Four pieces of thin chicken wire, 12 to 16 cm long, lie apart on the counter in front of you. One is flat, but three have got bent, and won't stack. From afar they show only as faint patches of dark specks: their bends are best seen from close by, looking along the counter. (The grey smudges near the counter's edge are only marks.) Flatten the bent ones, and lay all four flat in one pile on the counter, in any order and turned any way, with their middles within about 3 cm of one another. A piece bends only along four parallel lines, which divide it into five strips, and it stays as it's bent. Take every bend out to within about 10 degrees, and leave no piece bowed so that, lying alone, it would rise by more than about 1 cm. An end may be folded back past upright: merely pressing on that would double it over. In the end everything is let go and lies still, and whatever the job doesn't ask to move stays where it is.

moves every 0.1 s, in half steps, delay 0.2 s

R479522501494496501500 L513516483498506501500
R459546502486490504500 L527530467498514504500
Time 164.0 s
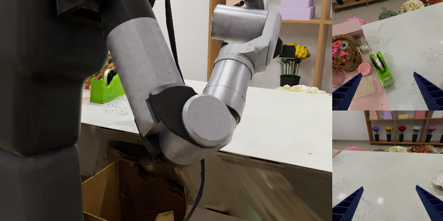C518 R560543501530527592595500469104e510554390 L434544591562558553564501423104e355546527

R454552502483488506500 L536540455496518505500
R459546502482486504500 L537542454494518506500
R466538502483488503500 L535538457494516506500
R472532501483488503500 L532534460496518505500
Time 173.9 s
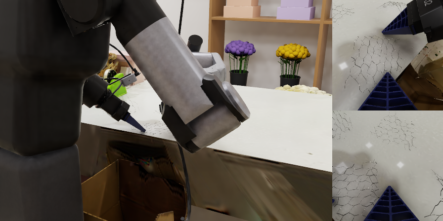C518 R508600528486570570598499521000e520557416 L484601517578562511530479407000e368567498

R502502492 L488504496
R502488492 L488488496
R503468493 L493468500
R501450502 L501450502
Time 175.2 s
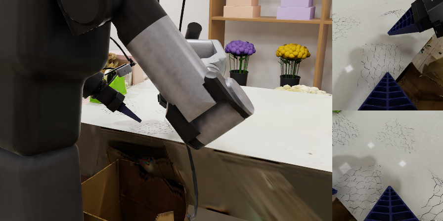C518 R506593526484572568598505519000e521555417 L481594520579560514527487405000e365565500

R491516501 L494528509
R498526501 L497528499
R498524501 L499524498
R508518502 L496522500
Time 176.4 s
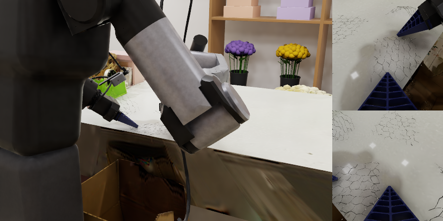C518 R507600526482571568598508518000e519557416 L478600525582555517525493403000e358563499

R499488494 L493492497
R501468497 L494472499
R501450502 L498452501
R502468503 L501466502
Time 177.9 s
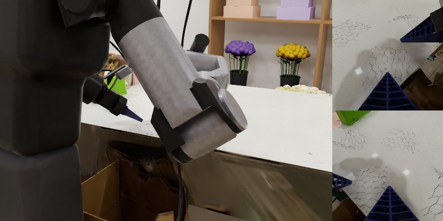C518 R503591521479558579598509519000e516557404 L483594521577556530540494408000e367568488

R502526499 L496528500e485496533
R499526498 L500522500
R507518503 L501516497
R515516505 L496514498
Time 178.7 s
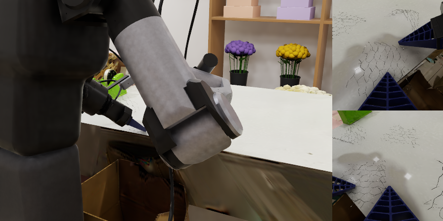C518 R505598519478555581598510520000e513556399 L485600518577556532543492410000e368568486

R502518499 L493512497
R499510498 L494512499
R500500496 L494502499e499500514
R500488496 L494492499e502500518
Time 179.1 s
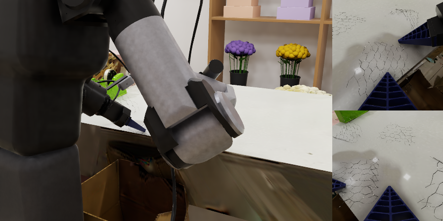C518 R507600520479554581598509520000e514556399 L484600517577555532542493410000e367568487

R501468497 L494472499
R503452501 L500452500
R504468502 L502466499
R504490502 L503486501
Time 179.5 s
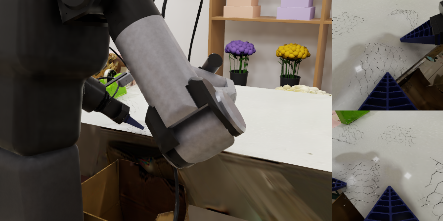C518 R507597519478555580598511519000e515556398 L483597517576557531543493410000e367568489

hold
hold
R489496516496510500500 L491500515503502505500
R475492532489520502500 L479502531506502510500
R452480548491520505500 L473500545509502511500
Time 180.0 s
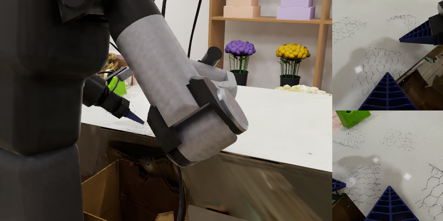C518 R507594520480556580598510517000e514556400 L483594517576557531542493410000e368568491

R451480554491522505500 L471500548511504510500
R459484544491522505500 L476500541512504509500
R467486534491520505500 L481500530511504510500
R483504518495510503500 L492510514506502506500
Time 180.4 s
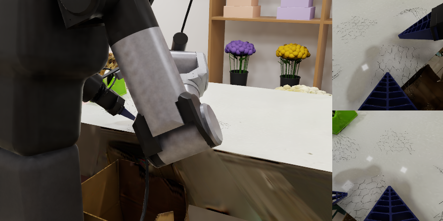C518 R501592528493562578599513499000e507564412 L478595526572561533540503408000e366566497

R490516506 L499520506
R499526498 L499526498
R500526500 L499526498
R510518501 L497524502
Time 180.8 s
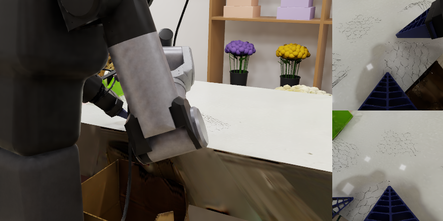C518 R497593531496565576599515492000e502566419 L476598529571562535539508408000e365566499

R521512499e520492490 L492524502
R525514503e521492492 L488518503
R523520507 L483516499
R515526505 L481516495
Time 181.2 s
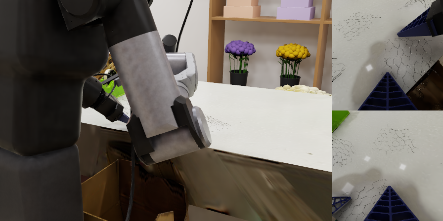C518 R500597531496565576599515492000e503566417 L476600529572560535539507408000e363565498

R512528504 L480516491
R506520501 L485516491
R501512497 L490514492
R500500493 L492502495
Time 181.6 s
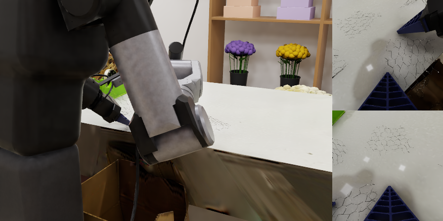C518 R503600533497564577599515492000e505565417 L475601529572560535539508408000e361565497

R500490493 L492488495
R500470496 L494468499
R499450503 L500450500
R500466504 L503466501
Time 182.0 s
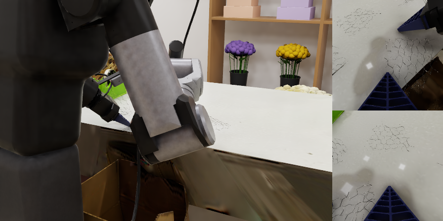C518 R503599532496565576599515492000e505565417 L473599528570562535539507408000e362565498

R501488502 L503488501
hold
hold
hold
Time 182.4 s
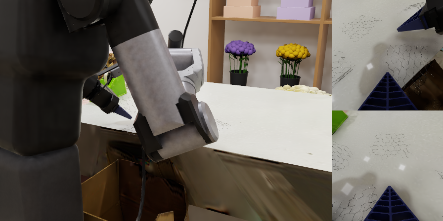C518 R503594533496565576599515492000e507564419 L473594528570562535539507408000e363565500

hold
R484500500499492498500 L501500494501506502500
R468498501497484495500 L505502490503512505500
R466496502498476492500 L508500490506520506500
R469496503498472489500 L507502489507524507500
R478498502497472488500 L505500492507524507500
R478498502497470488500 L506500491507524507500
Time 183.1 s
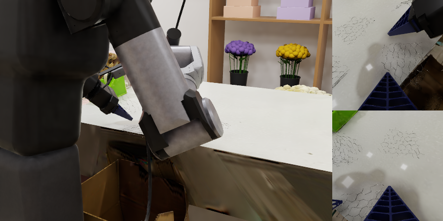C518 R497594532489566574599511505000e510563421 L474595525572564528528511405000e363563504

R485500502499470487500 L507500496509524506500
R485500502500470488500 L507500493510526505500
R492510502501482494500 L503512498507514503500
R499522503 L502522499
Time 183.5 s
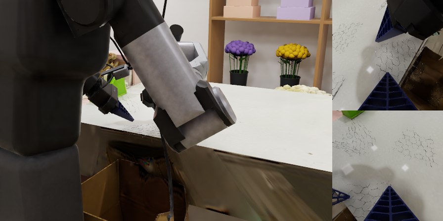C518 R493593532479569569596502527000e515560423 L475595523572566519509517402000e363560513

R499528498 L500526500
R500526500 L499524498
R509518499 L496524500
R520512497 L493522500
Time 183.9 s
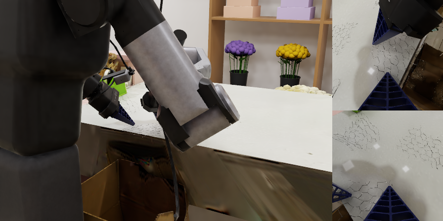C518 R493597533477569569595500532000e517559423 L476598523573567517505519402000e362559514

R526510496 L491516501
R524512497 L491512501
R517516497 L488514500
R513522494 L487516501
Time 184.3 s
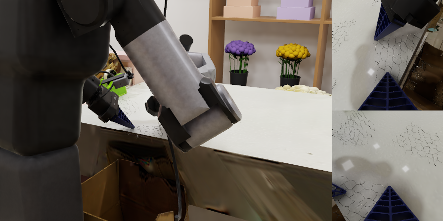C518 R496600532476569569595500533000e517559421 L476601523574566517505519402000e361559513

R507516496 L488516500
R505514492 L488516500
R505502492 L488502500
R505488492 L488488500
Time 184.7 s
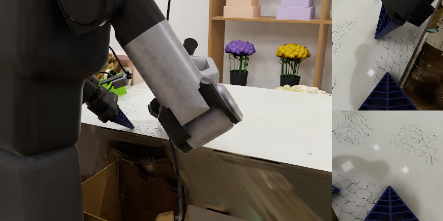C518 R497601532476567570595500533000e518558420 L475601523574565517505519402000e360559513

R504468495 L493468500
R501450502 L501450502
R500466504 L503468501
R499490503 L503490501
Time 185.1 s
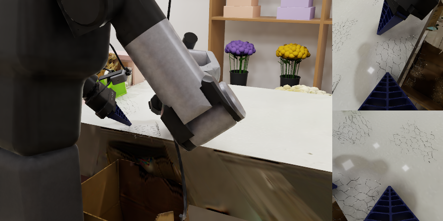C518 R498597531476569568595501532000e519557421 L473597523572567517505519402000e360558514

hold
hold
R491498496500502500500 L503502493496508498500
R484496493499504503500 L508502486491514494500
R479496492499504506500 L508502490488520491500
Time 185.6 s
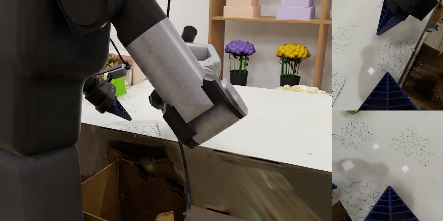C518 R498594531477569569595500532000e520557421 L474594523573567515504518402000e360557516

R481496493 L507502489487526489500
R481496493500504504500 L505502497487526489500
R482496494499504506500 L507504496484526489500
R485498495499504506500 L506504499487526489500
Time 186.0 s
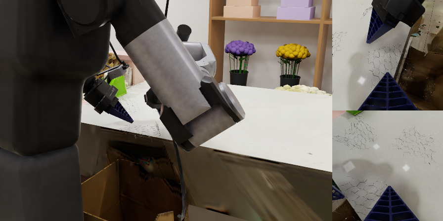C518 R495593529477569569596503529000e518558420 L476594519579562496488508401000e357549524

R486496497 L503504498488528491500
R491510496 L501514502492516495500
R494522499 L500528512
R498526501 L500528500
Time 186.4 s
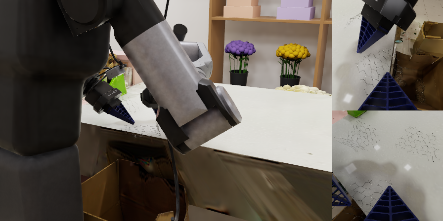C518 R493593528477568569596506526000e517559419 L477595516580554474469500405000e357539535

R498524501 L501522502
R510516501 L498522501
R521510499 L497522502
R524510497 L494516501
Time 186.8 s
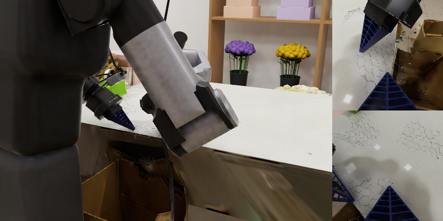C518 R492597528477568569596506527000e515560418 L477600517580554473468500405000e359539536

R522514494 L488516500
R516522488 L487518501
R513522490 L487520501
R507516493 L487520501
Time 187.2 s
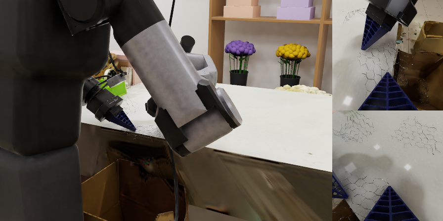C518 R496600527477568569596506527000e516559416 L477600517581552473468500405000e359539535

R506512494 L487520501
R506500494 L487506501
R505488492 L487492501
R502468496 L491472501
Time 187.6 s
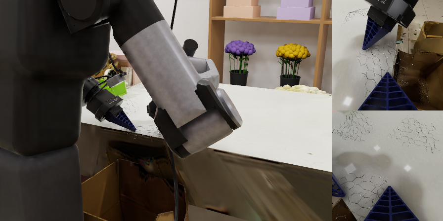C518 R497601527476567570596506527000e517559415 L477600517581552473468500405000e358539535

R499450503 L499454498
R500466504 L502470499e492496498
R502488503 L501490502e497504495
R500500500
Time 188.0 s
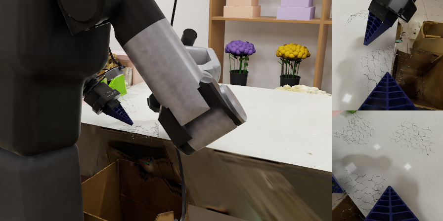C518 R497595526477569569596506526000e518558416 L475595518580554473469499405000e357536536

hold
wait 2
R492498502499498506500 L500502504500490500500
R483496503498496508500 L502502508500482500500
R483496503499496510500 L502500503500478500500
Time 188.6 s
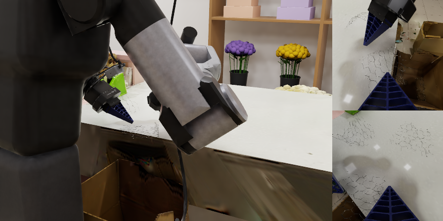C518 R497594526476568569596507527000e519557416 L476594518580554475470500405000e356538535

R483496503497496511500 L504500507500472500500
R486494504497496511500 L503498505500468500500
R486494504497496511500 L503498505499468498500
R488498503497496511500 L503498505499470498500
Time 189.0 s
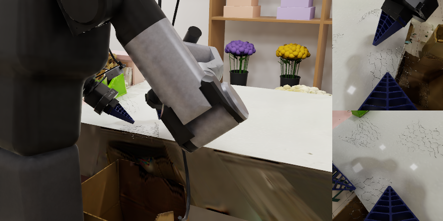C518 R494593526469568567594514530000e519557418 L476595520583555490488500401000e354546525

R489496505499496510500 L501500506500468500500
R493508504 L501508502499482498500
R498520504 L500518496
R497526499 L498524501
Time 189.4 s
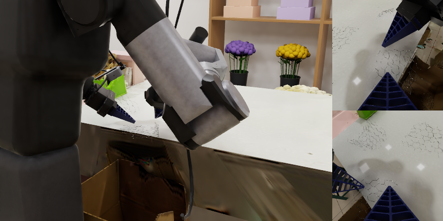C518 R491593527462566565592521532000e520557419 L477596522583555509510500401000e354557510

R499526498 L499524498
R511520495 L497522499
R524516493 L492522498
R530518491 L487518498
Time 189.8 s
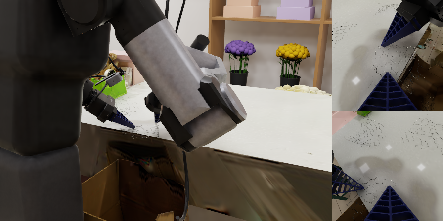C518 R491597527462566565592521533000e519557418 L476600522584554509511500401000e353558507

R529522489 L483518499
R520522490 L483520499
R514526492 L483520499500500507500
R507520493 L483520499500500507500
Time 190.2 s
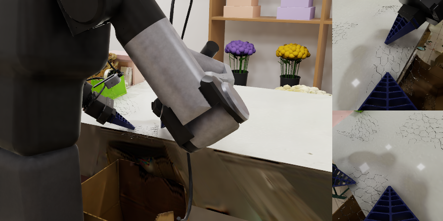C518 R496600525462566565592521533000e519557417 L476600521585552509511500401000e352557506

R505520490 L486520499499498506500
R505504490 L486506499499498506500
R505488490 L487492498499500506500
R505468492 L491472501
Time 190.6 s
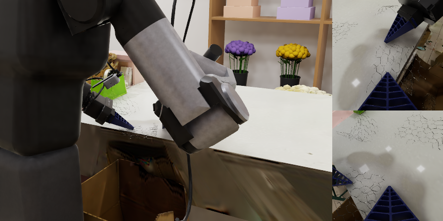C518 R497600525461564566592522533000e519557416 L475600521585552509511500401000e352557506

R503450501 L498454501
R501468502 L506464501
R499490503 L504486500
hold
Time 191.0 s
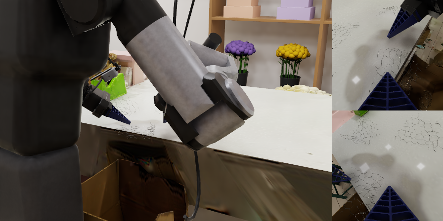C518 R498595524462566565592522532000e522555416 L473595521583555509511500401000e351556508

hold
R484496493501492494500 L504500500499506503500
R469492488501484490500 L507502500499512503500
R469490488504478483500 L509504504501514502500
R474490492507474481500 L508502502499514503500
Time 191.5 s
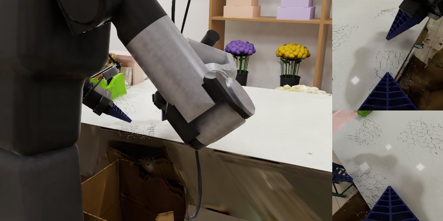C518 R495593523461567564591519535000e522555416 L474595521583555506508499400000e352555510

R485496495504482488500 L506500501501508502500
R487496494505484490500 L507500503501508502500
R484496493506478487500 L506502499499512503500
R486496497505482490500 L505500504501510502500
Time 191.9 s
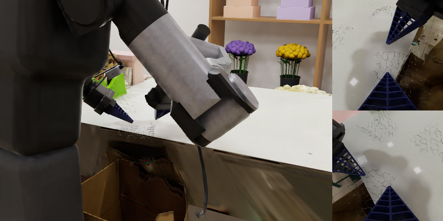C518 R491592521459569560586508550000e524553417 L475595521582557499500498400000e353552518

R489496497506484491500 L504502502500508500500
R488496496508482490500 L506502501500508500500
R489496497508482490500 L504502502501510502500
R494496499506490494500 L504500502501506502500
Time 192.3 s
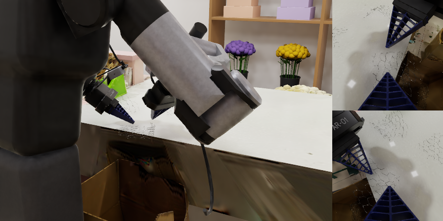C518 R488591520457569558579499561000e525552418 L476596521581558493493498400000e355549523

R494496499509488495500 L505500504501506502500
R491496496511480491500 L504502500499510503500
R491500496509484492500 L504502502501510502500
R496500500505492497500
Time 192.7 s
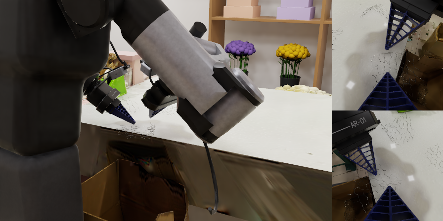C518 R487591520454568557571490570000e526551418 L477596521580559488487497401000e356547527

hold
hold
hold
hold
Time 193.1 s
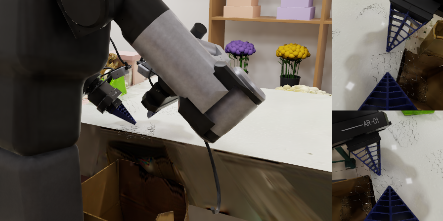C518 R486591520453568556567486573000e526551417 L477596521579560486484498401000e358545530

R500512500 L500510500
R500522500 L500522500
R500526500 L499526498
R500524500 L497526499
R508518498 L498518501
R516514492 L497514502
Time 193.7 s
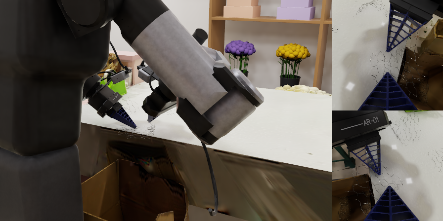C518 R486594520453568556567486573000e526551416 L477600521579560486483498401000e358546529

R523510491 L494514501
R526514489 L491518501
R533520489 L488518500
R542526488 L485520502
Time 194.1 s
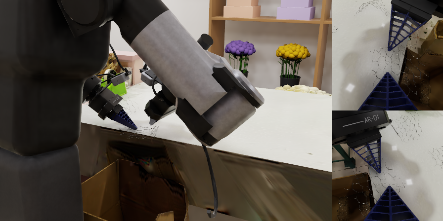C518 R488596519451566557566486574000e526551415 L478601521580558485483498401000e358546529

R548532487495504496500 L482522502
R551538483492504495500 L479524501499498506500
R550544479491504494500e515482486 L477524500500498507500
R551550476490506492500e517480485 L475526501501500509500
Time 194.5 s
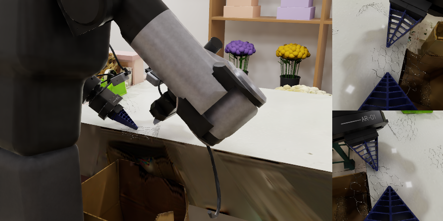C518 R490595519449563558566486574000e526551413 L478600521581557485483499401000e357546528

R550558471489506490500 L474526500499500510500
R537560465489502493500 L474528500498500508500
R514532477493500497500 L476528499498500508500
R510524482492502498500 L480524498500500507500
